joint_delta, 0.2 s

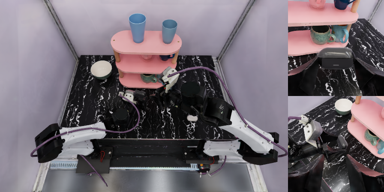R joints 65 64 88 -41 15 6, 171 -26 415, 63 72 -29, 75 -66 -1, 43. L joints -63 65 29 36 -41 -10, 256 46 242, 93 -36 2, -36 -92 18, 68. Camera -167 14 973, 50 1 -87, 1 -100 -1

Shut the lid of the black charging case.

R495515490484498488501 L570661688105478194460
